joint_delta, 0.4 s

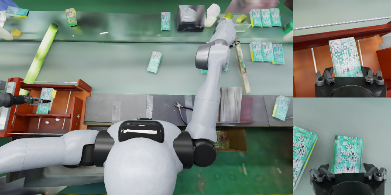R joints -135 -82 1 48 -47 41 60, 558 -436 16, -17 0 -99, -28 96 5, 89. L joints 57 44 31 -89 -91 15 57, 241 603 129, 21 -27 -94, -22 -95 23, 71. Camera 59 -9 934, 25 0 -97, 1 -100 0

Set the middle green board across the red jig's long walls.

R500500500500502500498501 L501497500498500500495484
